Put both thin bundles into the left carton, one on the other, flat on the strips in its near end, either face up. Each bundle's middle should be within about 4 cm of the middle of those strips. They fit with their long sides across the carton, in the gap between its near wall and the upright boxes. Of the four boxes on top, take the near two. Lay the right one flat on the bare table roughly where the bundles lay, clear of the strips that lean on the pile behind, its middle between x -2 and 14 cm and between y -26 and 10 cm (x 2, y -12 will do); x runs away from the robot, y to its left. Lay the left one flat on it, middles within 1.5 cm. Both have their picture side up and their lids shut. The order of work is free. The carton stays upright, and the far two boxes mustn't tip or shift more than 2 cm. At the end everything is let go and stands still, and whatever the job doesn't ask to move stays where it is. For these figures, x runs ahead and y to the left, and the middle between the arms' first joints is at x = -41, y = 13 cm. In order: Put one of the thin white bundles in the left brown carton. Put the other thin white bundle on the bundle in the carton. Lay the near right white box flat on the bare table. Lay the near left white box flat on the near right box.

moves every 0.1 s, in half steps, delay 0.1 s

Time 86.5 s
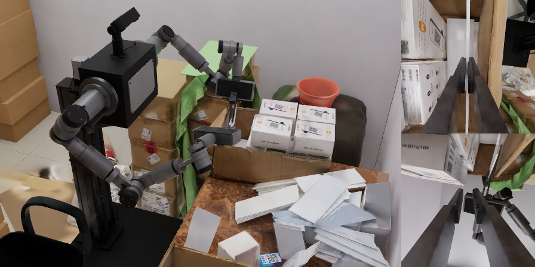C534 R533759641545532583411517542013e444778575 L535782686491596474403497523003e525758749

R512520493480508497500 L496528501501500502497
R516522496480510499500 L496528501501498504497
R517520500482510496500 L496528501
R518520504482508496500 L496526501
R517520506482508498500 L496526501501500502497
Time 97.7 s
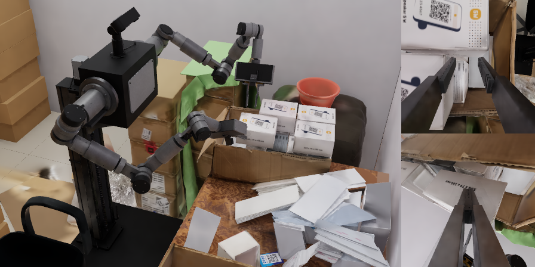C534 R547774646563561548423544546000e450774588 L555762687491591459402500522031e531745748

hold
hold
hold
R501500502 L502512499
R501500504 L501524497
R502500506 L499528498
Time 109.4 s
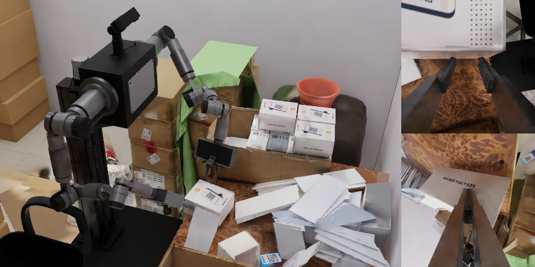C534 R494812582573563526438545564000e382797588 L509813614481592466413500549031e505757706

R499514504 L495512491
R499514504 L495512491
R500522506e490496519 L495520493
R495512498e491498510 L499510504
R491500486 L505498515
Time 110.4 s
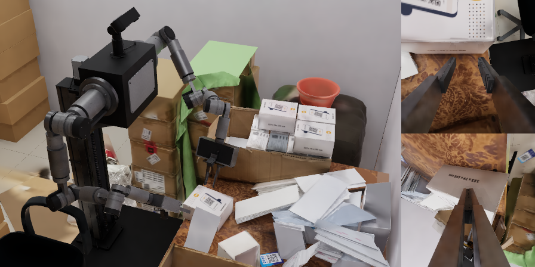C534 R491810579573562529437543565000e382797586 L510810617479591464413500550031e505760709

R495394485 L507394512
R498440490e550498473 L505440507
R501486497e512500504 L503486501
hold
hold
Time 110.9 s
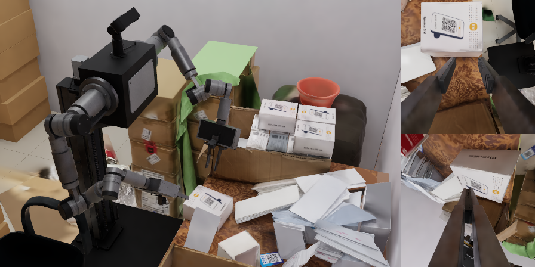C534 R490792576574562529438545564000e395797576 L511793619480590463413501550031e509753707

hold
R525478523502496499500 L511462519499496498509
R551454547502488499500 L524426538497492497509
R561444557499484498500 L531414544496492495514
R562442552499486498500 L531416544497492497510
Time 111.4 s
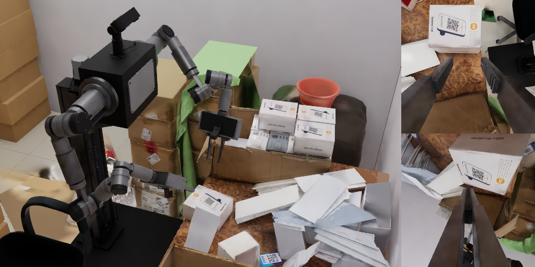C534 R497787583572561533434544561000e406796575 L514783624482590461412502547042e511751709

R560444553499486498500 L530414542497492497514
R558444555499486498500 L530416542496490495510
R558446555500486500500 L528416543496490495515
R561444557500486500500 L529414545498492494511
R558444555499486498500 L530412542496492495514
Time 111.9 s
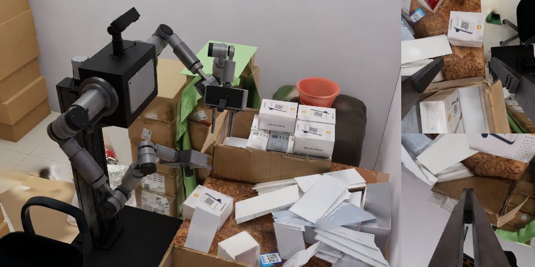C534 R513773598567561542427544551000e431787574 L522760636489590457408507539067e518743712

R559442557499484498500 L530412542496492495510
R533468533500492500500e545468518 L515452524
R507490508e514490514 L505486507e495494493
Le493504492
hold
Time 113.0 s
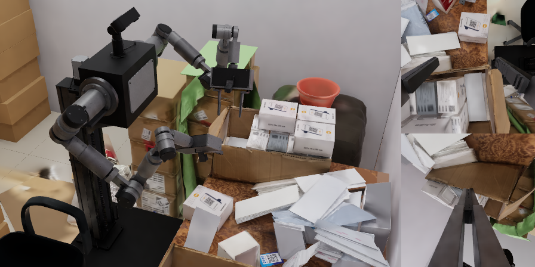C534 R522764607563561547423544546000e444779577 L531748645493589455407510534079e522735715

L611516564501492497500e525500544
L624520583501492497500e527500552
L628522600499492498500e526500559
L625526616499492498500e526500565
L615526624497492499500e524496566
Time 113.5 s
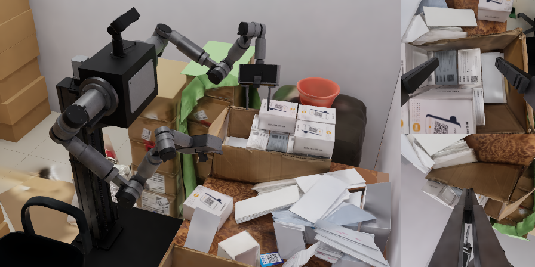C534 R522764607563561547423544546000e444779577 L562753666497589455405512529079e528735728

L605524630497492499500e520494567
L590524631497494499500e517492564
L572522623497496497500e512492557
L555520610e510494550
L542518591497498499500e507492542
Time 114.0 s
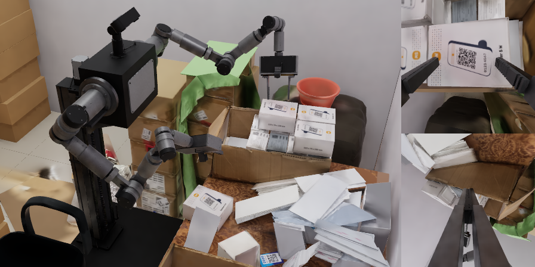C534 R522764607563561547423544546000e444779577 L586760699501588453404514525079e533734744

L526512567e505496532
L514506539497500499500e502498518
L505502515e500500506
hold
hold
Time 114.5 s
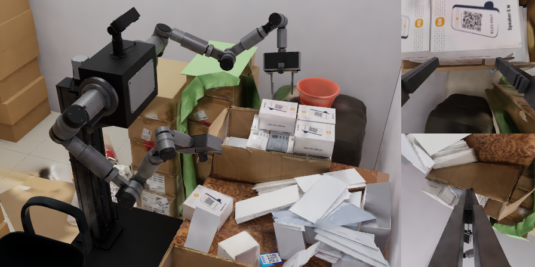C534 R522764607563561547423544546000e444779578 L592762712501587451404515525079e534733750

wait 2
R510502509 L500508500
R519504517 L499518498
R519506518 L499522498
R519504518 L499520498
R519504518 L499520498
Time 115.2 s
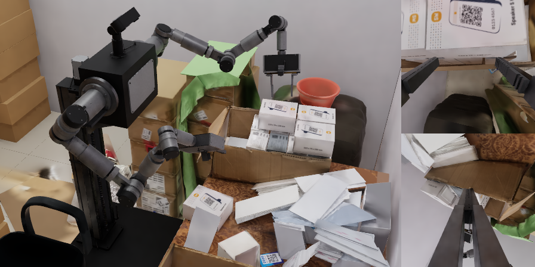C534 R525765610563561547423544546000e444779579 L592765712502587451404515524079e533736750

R519504518 L499522498
R514504514 L499516498e498512513
R514504514 L499514498e499512515
R519504517 L500518500
R521504518 L499520498
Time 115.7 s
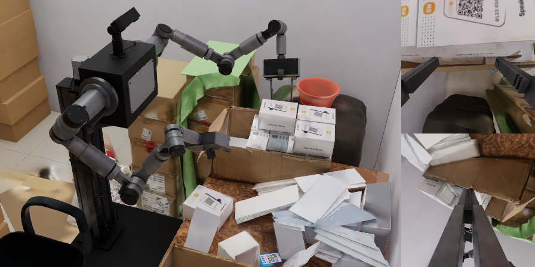C534 R529766614563561547423544546000e445778582 L592770711502587451404516525079e533739752

R520504520 L499522498
R520506520 L499522498
R519506518 L499520498
R514504514 L499514498
R516502514 L493506488
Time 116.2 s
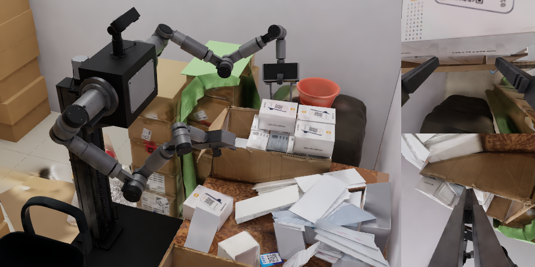C534 R534768619563561547423544546000e446777585 L592775711502587451404515524079e531743752

R519504517 L488502479
R519504518 L487502475
R519504518 L487500475
R519504518 L487500475e496510495
R519504518 L487500475e497510497
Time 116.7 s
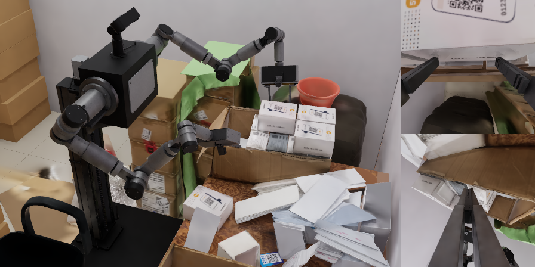C534 R539769623563561547423544546000e447776587 L589775705502587451404516524079e530746749

R514504514 L489502483
R514504514 L487502481
R519504517 L484500478
R519504518 L483500476
R519506518 L483500476
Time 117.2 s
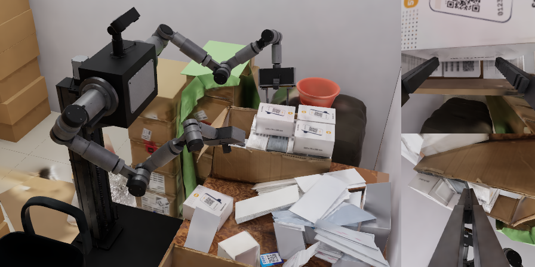C534 R544770628563561547423544546000e449775590 L586775700503587451404516524079e529748746

R519504518 L482500479
R519504518 L482500479
R516504515 L485502482
R516504515 L484502480
R519504517 L484500478
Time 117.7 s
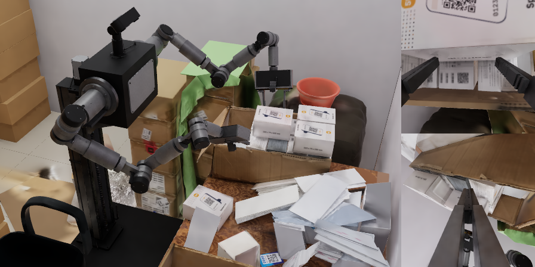C534 R549772632563561547423544546000e450773592 L582775694503587451404516524079e527751742

R519504518e506490521 L483500476
R519504518e506490521 L484500478
R518504519 L481502477
R519504518 L481502477
R516504515 L485500482
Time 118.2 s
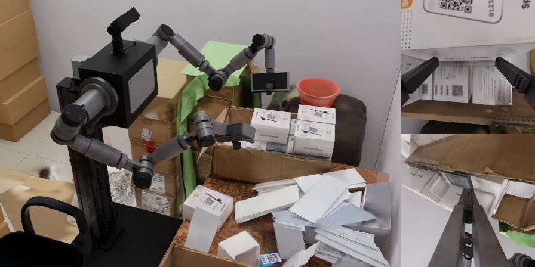C534 R554773637563561547423544546000e452770596 L577775688503587451404516524079e525753738

R516502515 L485500482
R519504517 L484500478
R519504518 L483500476
R519504518 L484502478
R519504517 L482502479
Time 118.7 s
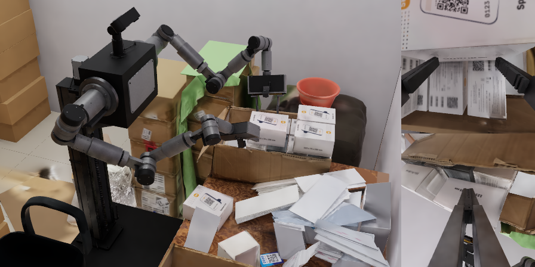C534 R559774641563561547423544546000e453768598 L573775683503587451404516524079e523755735

R517504517 L481500477
R516504515e505488519 L485500482
R511500519e502488523 L491500480
R507498525 L493500475
R505500519 L494500479
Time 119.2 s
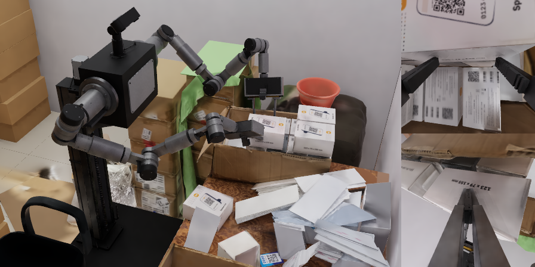C534 R563775645563562546423544546000e455765601 L570775678503588452404516523079e521756731

R501492508 L497492491
R500482506 L495484493
R498444507 L495446493
R499408504 L497410492
R502438506 L498438490
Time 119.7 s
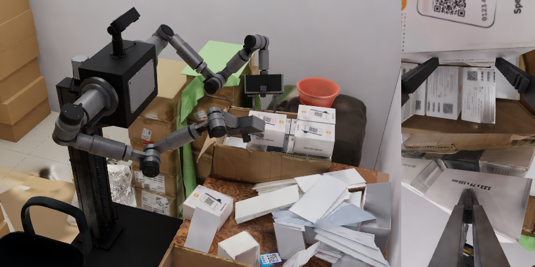C534 R563769646563563545423544546000e457761601 L569769678503588453403514521079e523752729

R500484506 L497480491
R498498505 L495498493
R499496504 L497498492
R500496506 L497498492
R500496506 L497498492
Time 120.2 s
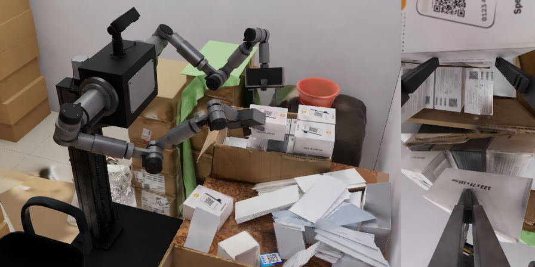C534 R564764645563563545423545546000e459758601 L569764678503588453403514521079e524747728

R500496506 L497498492
R500496506 L497496492
R490496497 L488498485
R481496490 L479498478497506499500
R479498489502502499500 L477498472497506499500
R479498489 L478498474497508499500
R476498487502502499500 L478498474497508499500
R477498489502504499500 L478498474499506498500
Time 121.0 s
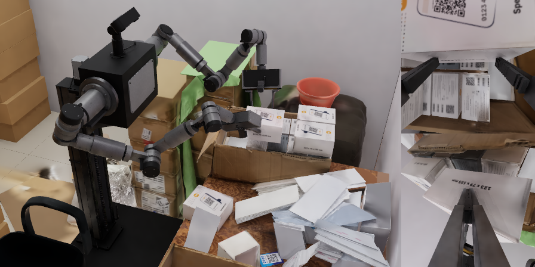C534 R559764642564563544424545547000e457762601 L565764674502588453404515523079e523748725

R479500489e487512511 L478498474
R485498493e491506512 L484498478498506501500
R483498495503502501500 L484496480498506501500
R479496490 L480496475497506499500
R479496489 L478498474497508499500
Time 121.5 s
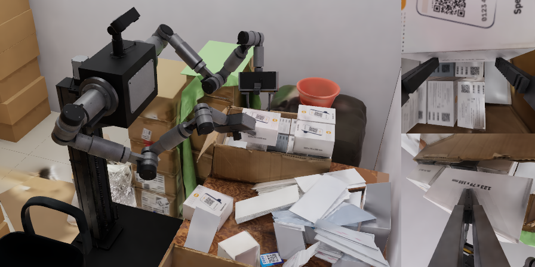C534 R554764637565563543425544549000e454765602 L561764670501589454404514525079e521749722

R479498489500502500500 L478498474497506499500
R479498489 L478498474497506499500
R479498489502502499500 L478498474497506499500
R479498489 L478496474497506499500
R485498493 L482496481497506499500
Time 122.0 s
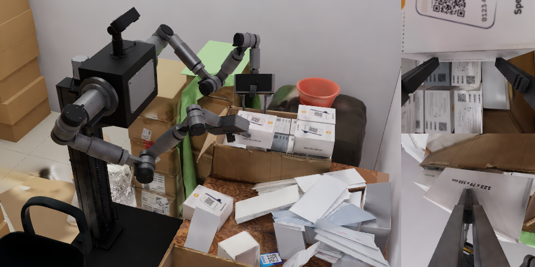C534 R548764632566563541426545551000e452768601 L556764665500588453405514527079e519750719

R485496493502502499500 L482498481497506499500
R479496490e489510510 L478498476497506499500
R479498489502502499500e488510509 L477498472498506501500
R479498489 L478498474497508499500
R479498489500502500500 L478496474497506499500
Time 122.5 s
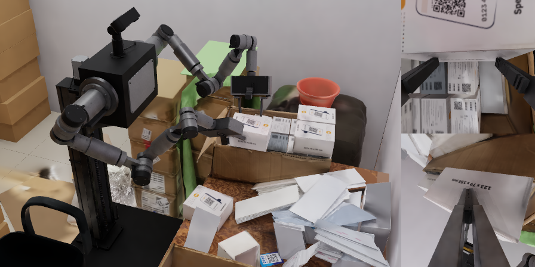C534 R543764628567562540428545552000e449771601 L552764661499588453405514529079e516750716

R478498487 L478496474499506498500
R478498487502502499500 L478496474497506499500
R485498493 L482498479497506499500
R485498495 L482498481497506499500
R479496490502502499500 L480496475497506499500
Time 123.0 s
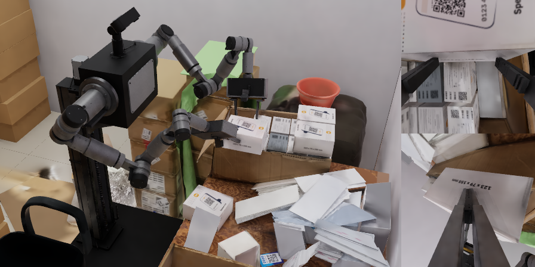C534 R538764624568563538429545554000e447773600 L547764656498588453406514531079e514751713

R479498489 L478498474498506501500
R478498487500502500500 L478498474498506501500
R478498487 L477496472497506499500
R479498489502502499500 L478496474497506499500
R479498489 L478496474497506499500
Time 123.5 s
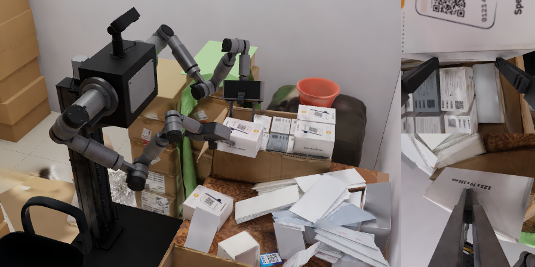C534 R532764620569563536430545556000e446775599 L542764651497589454407514534079e512751710

R487498492 L482496479497506499500
R487498492502502499500 L482498479497506499500
R481498490 L480498475497506499500
R478500487500502500500 L478498474497506499500
R478500487 L477496472497506499500
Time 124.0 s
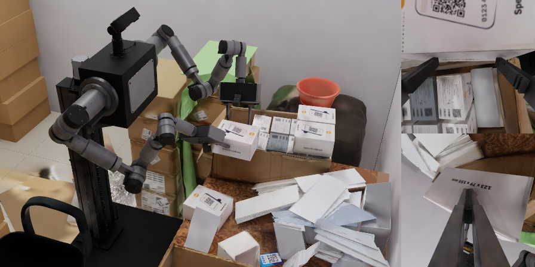C534 R527764616570563535431544557000e444777598 L538765647496589454408514536079e510751708

R481498488502502499500 L477496472498506501500
R481498488 L478498474496506499500
R478498487499502498500 L478498474496506499500e500502500
R487498492 L482496479e506498504
R488500491 L484498478
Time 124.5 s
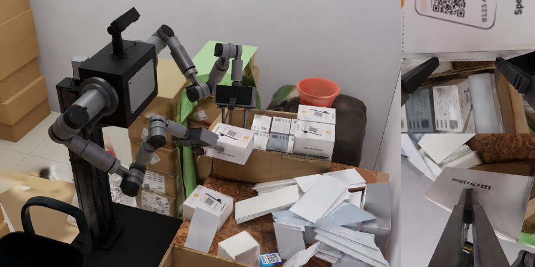C534 R522764611571562533433545559000e442779596 L533765642495589454409514538079e508752706

R483502487502502499500 L482500473497506499500
R480504486e491506503 L479502471497506499500
R482504485 L479502471497506499500
R482504485500502500500 L479500471498506501500
R482502485 L479500471496506501500e505498502
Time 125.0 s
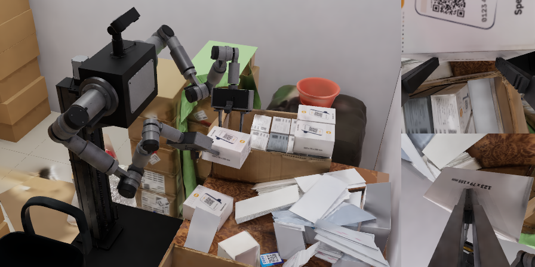C534 R517765606571562532434545561000e440781595 L530766637494589455410514540079e507751705

R481502483 L476500470496506499500e506500504
R488502491 L484498478
R488504491502502499500 L486500479
R484506486 L482504473
R484506485 L481506471498504501500
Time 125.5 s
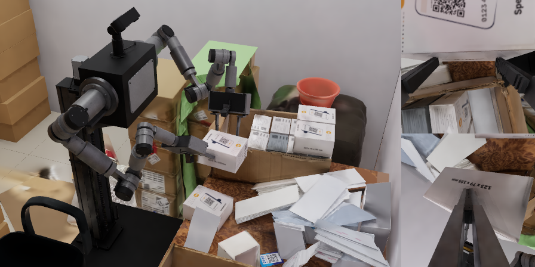C534 R513767602572562530435545562000e438783593 L526768632493589454411515542079e507751704

R486508484500502500500 L481506471e505496502
R486508484 L481504471498506501500e508496505
R484508485 L482504473498506501500
R484508485502500499500 L481504471496504499500
R490504491 L485502478
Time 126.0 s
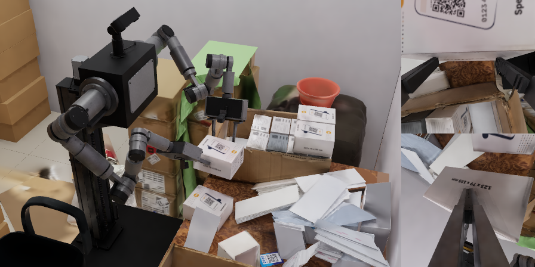C534 R509769596573562529436545563000e435785591 L522770626492589455412515544079e507751704

R493506492500500500500 L488504479
R489510487 L484508474498504501500e508496504
R486512484500502500500 L483508470e510494505
R488512483 L483508472496506501500
R488514485 L483508472
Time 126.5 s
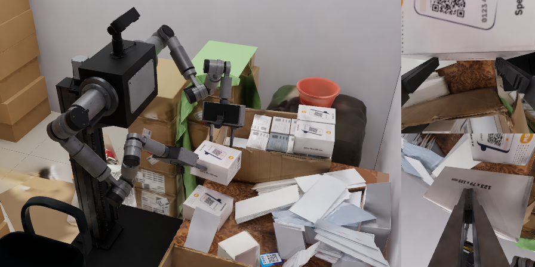C534 R506772591573563528437544564000e431787589 L520773622491589455412515546079e507751704

R486514486501500497500 L483510472
R486512484 L483510472
R493508492 L486504479498504501500e508494504
R496512495500500500500 L489508483e512496509
R494518494 L489514483
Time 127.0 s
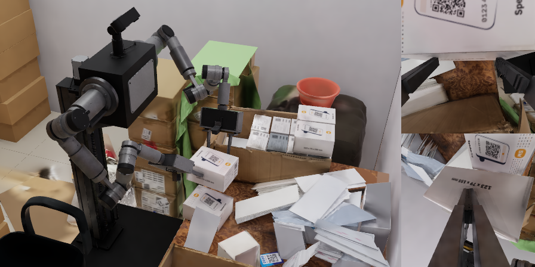C534 R503775587574562527439545565000e426790588 L518777617491589455413515547079e506750703

R493522492 L487518481
R493522492 L488520479
R491522493500502500500e475508513 L488520479
R493522492e476508515 L487520481e504504505
R494524494 L487518481496502501500e506502506
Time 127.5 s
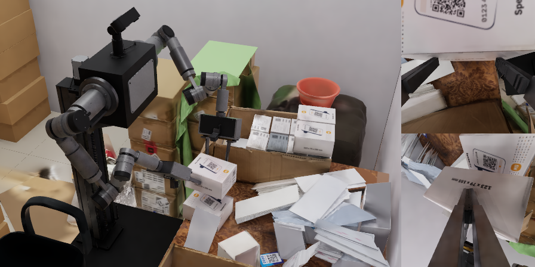C534 R501782583574562526439545565000e420792589 L516783613491589455413515548079e505752703

R496514499 L491508486
R498514501 L494510489
R498522501 L493520488
R498526501 L491522488
R498526501 L492522490
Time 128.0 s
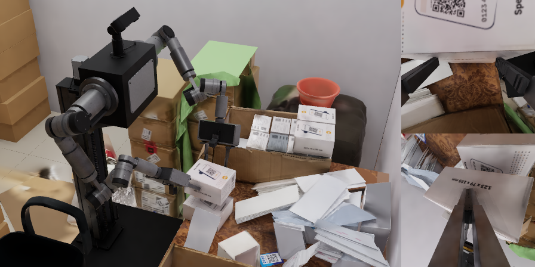C534 R500787581574562525440546566000e413794592 L515788611490589455414515548079e506754705

R499526503 L494524489
R499526503 L492524490e505506507
R498524501 L491522488e505504509
R499516503 L494512489
R499518504 L495514493
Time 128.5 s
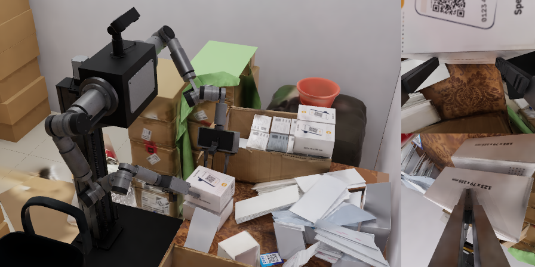C534 R500794580574562525440546565000e407796594 L515795610490589455414515548079e506756706

R500522506 L494520494
R500512506 L494512494
R494500496 L501498504
R488496485 L505496515
R488496479 L509496520
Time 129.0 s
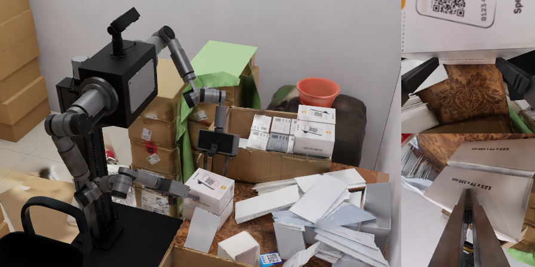C534 R499797580574562526439545565000e405796594 L514798610489588453414516549079e506758708

R489498476 L513498523
R490452484 L509452518
R493406486 L507408514
R495394485500500500540 L507392512
R495392485499500498540 L507392512
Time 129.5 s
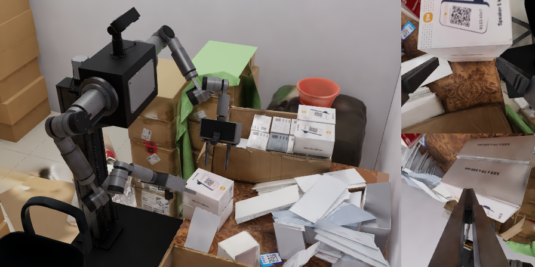C534 R496785577573562528438544565005e414794585 L516785615489587452414516549079e509755709

R498436490499500498540 L504436505
R503482497499500498540e524488496 L502484499
R500500500500500500540
R500500500500500500532
R500500500500500500519
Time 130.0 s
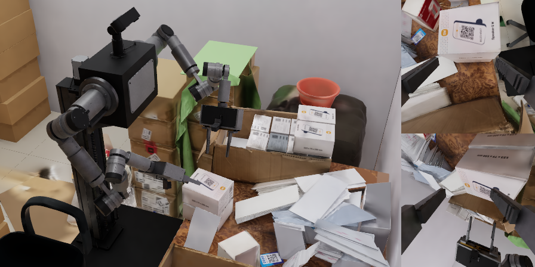C534 R496773575574561528439545565068e427789578 L517773615489587452414516549079e511747706

R500500500500500500506
hold
hold
hold
hold
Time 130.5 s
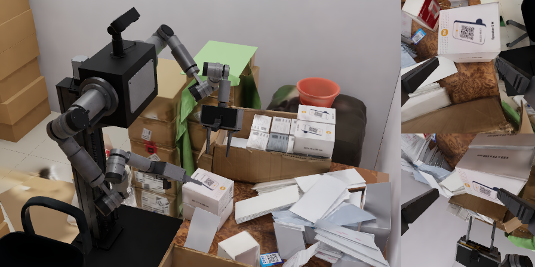C534 R496773575574561528439545565081e427789578 L517773615489587452414516549079e511747706

hold
hold
hold
hold
hold
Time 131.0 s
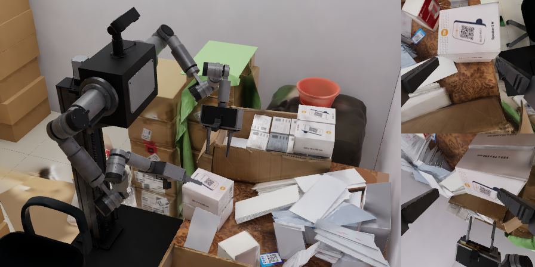C534 R496773575574561528439545565081e427789578 L517773615489587452414516549079e511747706

hold
hold
hold
hold
hold
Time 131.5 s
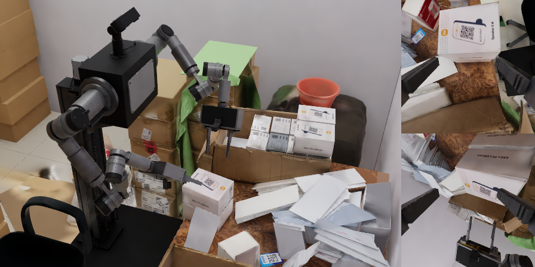C534 R496773575574561528439545565081e427789578 L517773615489587452414516549079e511747706

done
